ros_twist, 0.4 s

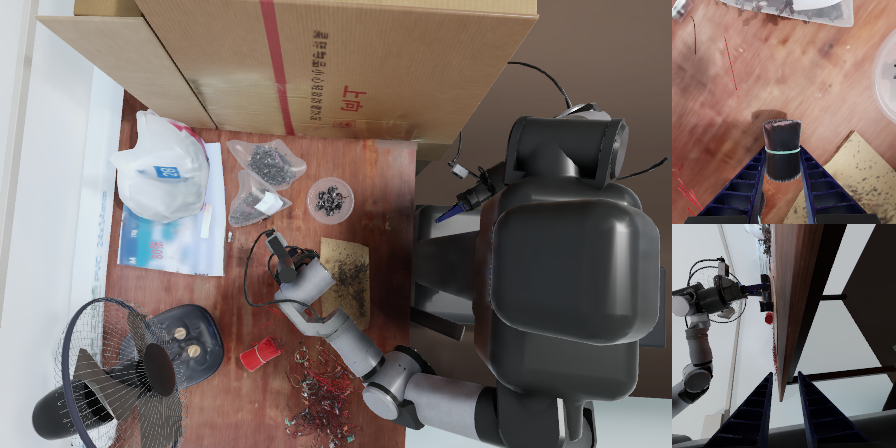R 54 -142 11, 84 54 -12, -10 -6 -99, 29. L 443 0 34, 19 -23 -96, -77 -64 0, 37. Camera 340 -24 1163, 0 -7 -100, -100 -7 0

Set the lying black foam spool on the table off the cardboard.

right_twist: {linear: {x: 0.000, y: 0.000, z: 0.000}, angular: {x: 0.00, y: 0.00, z: 0.00}}
right_gripper: {position: 0.028}
left_twist: {linear: {x: 0.001, y: -0.006, z: -0.021}, angular: {x: -0.01, y: 0.00, z: 0.00}}
left_gripper: {position: 0.022}
